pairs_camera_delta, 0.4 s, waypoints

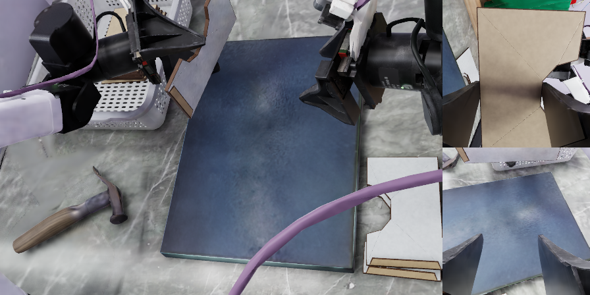R 117 -92 599, -76 -18 63, 40 -89 23, 62. L -27 -133 680, 96 -26 -14, -22 -33 -92, 67. Camera 717, -30 -45 -84

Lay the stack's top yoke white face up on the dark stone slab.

R: position x=+30 y=+35 z=+32 rotation rx=-8.1 ry=+11.4 rz=-8.9 grip=+1 | L: position x=-46 y=-14 z=+58 rotation rx=-2.7 ry=-17.8 rz=+7.0 grip=-40
